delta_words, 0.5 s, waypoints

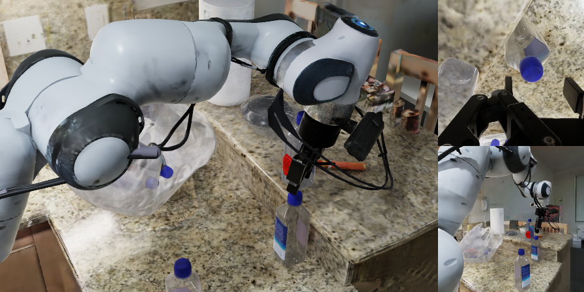R 160 672 865, -20 98 7, -51 -4 -86, 61. Camera 886, 0 56 83, 100 0 0

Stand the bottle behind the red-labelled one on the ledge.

R left 2 down 41 away 4 tipaway 0 close 1
